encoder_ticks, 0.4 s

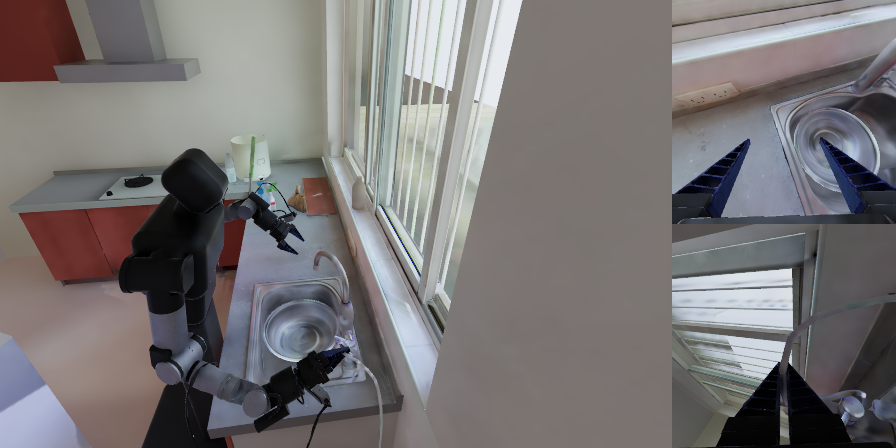R joints -5 -7 -22 -81 -133 50 -123, 478 -276 213, 93 24 28, 28 7 -96, 10. L joints 25 36 26 -142 56 60 97, 338 318 197, 77 -22 -60, -28 -96 -1, 103. Camera 381 -936 1048, 8 86 -51, 100 -10 0
1996,1970,1793,1121,538,2616,646,10,2333,2461,2347,435,2682,2729,3152,103

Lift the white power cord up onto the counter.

1993,1972,1795,1117,537,2620,648,0,2333,2461,2347,435,2682,2729,3152,103
